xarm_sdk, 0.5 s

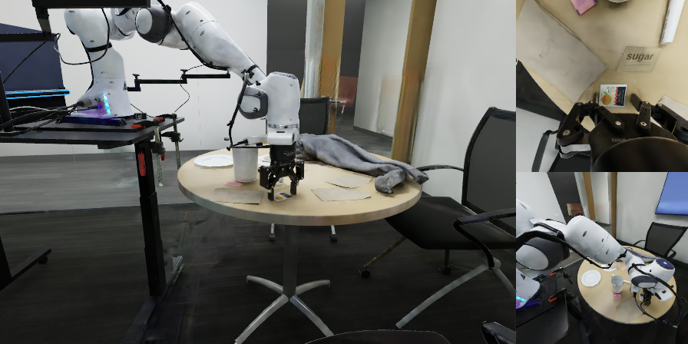R 654 -349 3, 1 1 -100, 82 58 1, 79. Camera 618 -1175 332, -4 95 -29, 100 4 0
arm.set_servo_cartesian([653.9, -348.8, 3.2, 179.5, -0.1, 125.3])
arm.set_gripper_position(765)

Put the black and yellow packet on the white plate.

arm.set_servo_cartesian([653.4, -348.6, 3.1, 179.7, -0.2, 125.3])
arm.set_gripper_position(249)
